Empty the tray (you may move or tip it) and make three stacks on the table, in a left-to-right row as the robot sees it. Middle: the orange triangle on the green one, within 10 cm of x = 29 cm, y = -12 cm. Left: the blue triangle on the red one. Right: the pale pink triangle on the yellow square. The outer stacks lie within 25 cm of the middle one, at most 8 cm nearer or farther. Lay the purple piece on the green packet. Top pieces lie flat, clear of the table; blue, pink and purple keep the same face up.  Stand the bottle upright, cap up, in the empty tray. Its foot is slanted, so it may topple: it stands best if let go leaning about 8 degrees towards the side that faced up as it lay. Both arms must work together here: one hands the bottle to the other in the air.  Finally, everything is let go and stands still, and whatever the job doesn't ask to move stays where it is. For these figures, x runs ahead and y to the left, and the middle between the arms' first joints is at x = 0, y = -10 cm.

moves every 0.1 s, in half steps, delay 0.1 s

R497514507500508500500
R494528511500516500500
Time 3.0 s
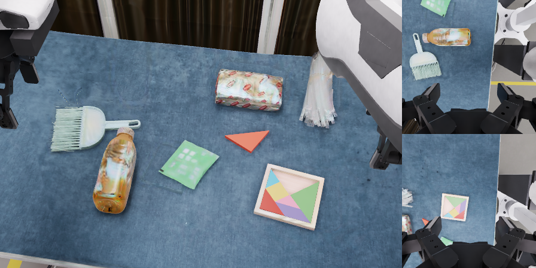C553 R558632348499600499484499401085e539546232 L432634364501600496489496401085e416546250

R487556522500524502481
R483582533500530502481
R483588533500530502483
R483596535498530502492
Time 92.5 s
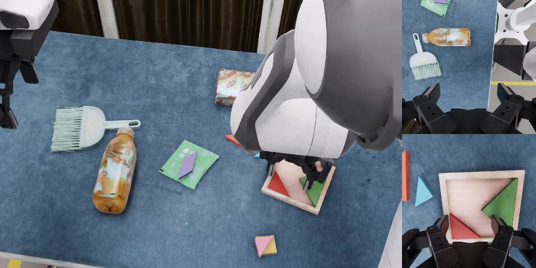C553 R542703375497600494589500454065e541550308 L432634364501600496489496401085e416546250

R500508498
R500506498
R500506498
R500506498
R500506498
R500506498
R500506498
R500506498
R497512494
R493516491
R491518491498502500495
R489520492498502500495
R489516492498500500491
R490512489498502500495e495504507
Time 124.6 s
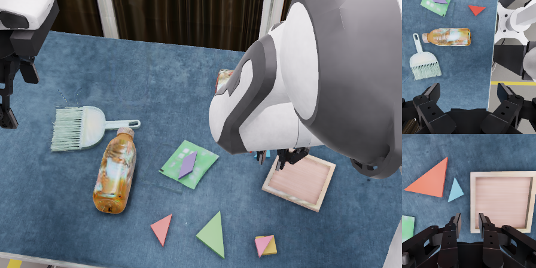C553 R533695381502600502590499456028e537548303 L432634364501600496489496401085e416546250

R511518504495500505500
R507518503
R504518501
R500516500
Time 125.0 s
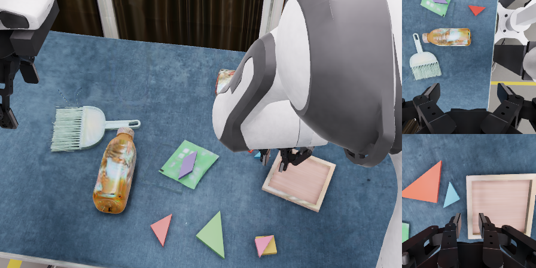C553 R535698382502600500589499455028e537549306 L432634364501600496489496401085e416546250

R500514500
R498512500
R498510500
R498506500
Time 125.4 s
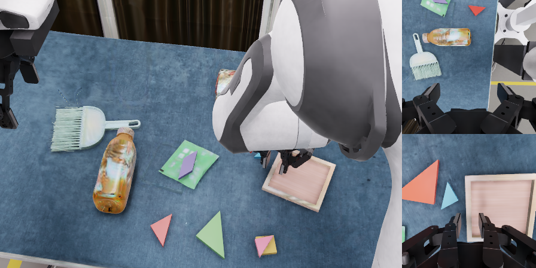C553 R535700381502600500589498454028e537550308 L432634364501600496489496401085e416546250

R496504501
hold
hold
hold
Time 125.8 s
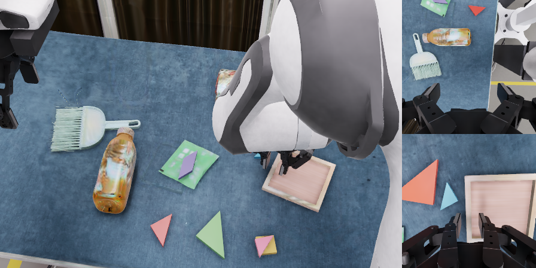C553 R535700381502600499589498455028e537550308 L432634364501600496489496401085e416546250

hold
hold
hold
hold
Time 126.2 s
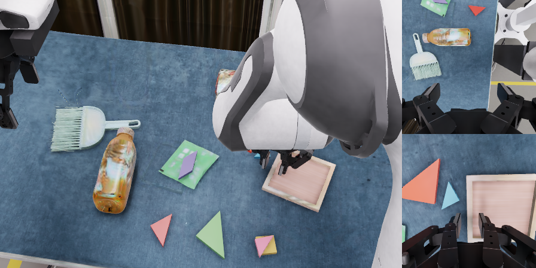C553 R535701382500600499590500456028e537550308 L432634364501600496489496401085e416546250

R498506500
R498514502
R500518502
R501520504
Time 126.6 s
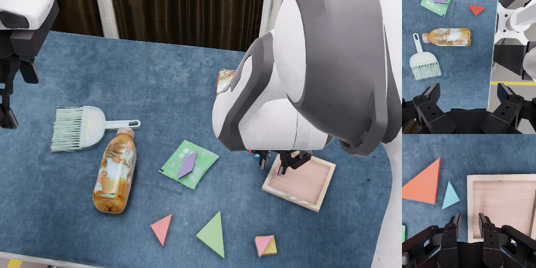C553 R534701382500600499590500456028e537551309 L432634364501600496489496401085e416546250

R502518502
R500516502
R500512502
R500512500
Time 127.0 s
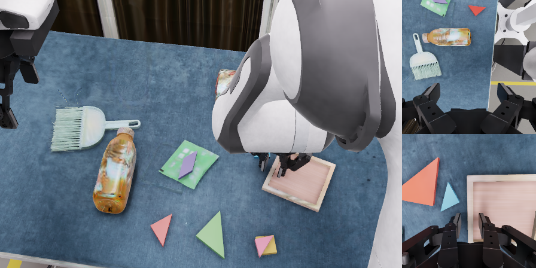C553 R534703382500600499590500456028e537552310 L432634364501600496489496401085e416546250

R502508500
R502504500
R500502500500498500472
R500500500500498500472
R500500500500498500475
R499500496500500500484
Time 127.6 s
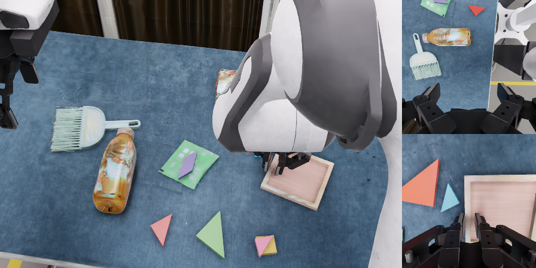C553 R535703382499600500590500456013e537552310 L432634364501600496489496401085e416546250

R501486492500500500491
R500472488500500500491
R508472487500500500491
R516470487
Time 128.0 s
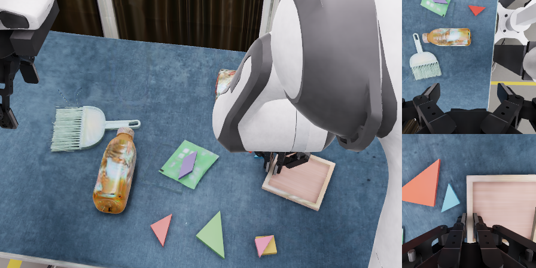C553 R535702382499600500590501457009e537552310 L432634364501600496489496401085e416546250

R525476478
R534480471
R535488464
R533494463
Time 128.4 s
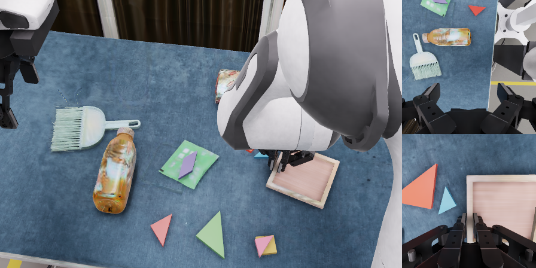C553 R537702382499600500590501457009e538551310 L432634364501600496489496401085e416546250

R525496466
R518496471
R510496476
R507498479
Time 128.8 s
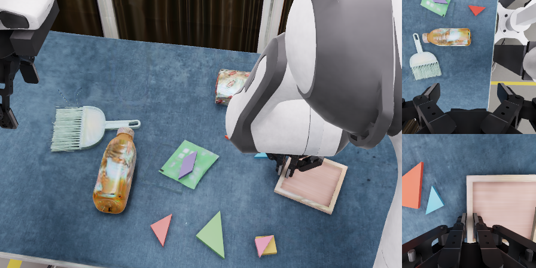C553 R541703380499600500590501457009e540551310 L432634364501600496489496401085e416546250

R507500479
R507502479
R507502479500500498519
R507502479500500498519
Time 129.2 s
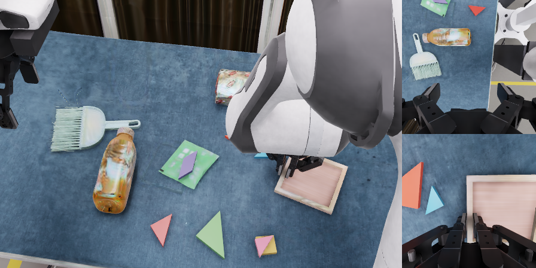C553 R541703380499600500590501457009e540551310 L432634364501600496489496401085e416546250

R507502479500500498519
R507502479500500498511
R507500479
R505500481
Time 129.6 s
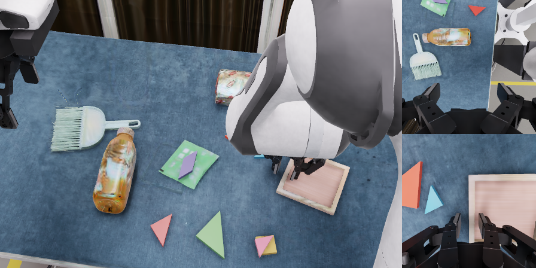C553 R541703380499600500590501457028e540551310 L432634364501600496489496401085e416546250

R503500481
R502498484
R498496490
R497496494
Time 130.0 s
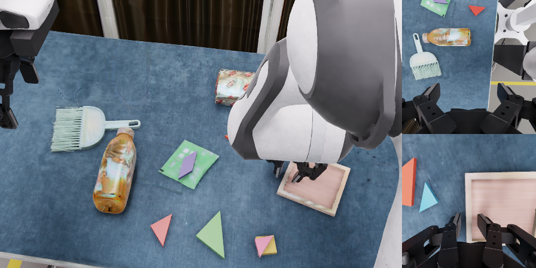C553 R542703378500600500590500456028e540551309 L432634364501600496489496401085e416546250

R498496498
R496496503
R499482504
R499468504
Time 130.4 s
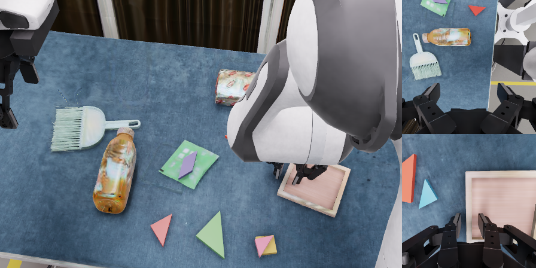C553 R541703377500600500590500457028e540550308 L432634364501600496489496401085e416546250

R494454513498510500500
R486442526498518502500
R469444549500526502509
R458452567500530502509
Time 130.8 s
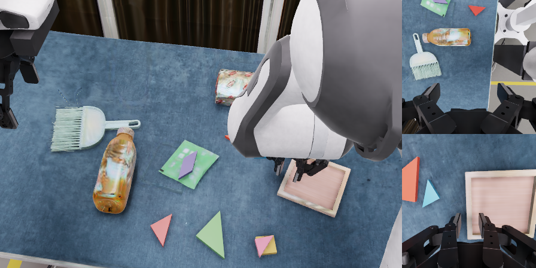C553 R541699378500600500589500454029e539549306 L432634364501600496489496401085e416546250

R460466569500528500507
R464490566498528500500
R473508559498530498500
R480522554496528499500
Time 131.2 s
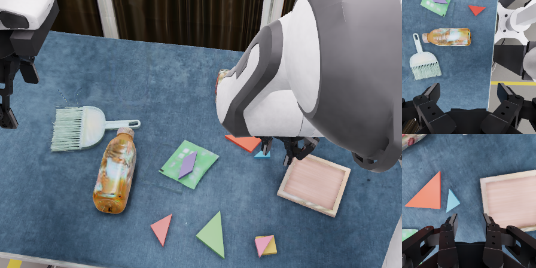C553 R535694384499600501582501443037e538548304 L432634364501600496489496401085e416546250

R487524545496522499500
R490528540496520501500
R491526536496520501500
R489524534498518500500
